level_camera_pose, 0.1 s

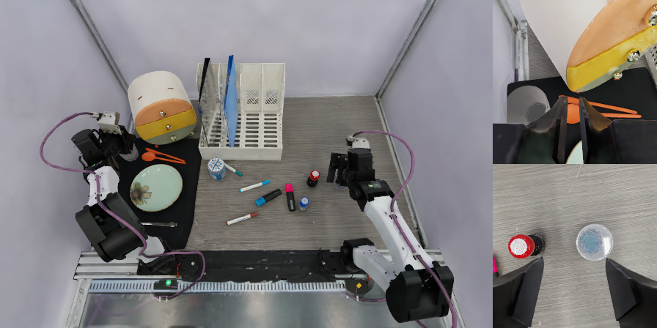R 303 833 434, 8 67 74, 99 1 -12, 70. L -438 769 565, 15 30 94, 99 0 -15, 13. Camera 963, -3 87 50, 100 3 0
R576708359508567574599501488070 L391692391515530594599500485013

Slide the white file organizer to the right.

R560703373507566575599503488062 L376695404515530594599503484004
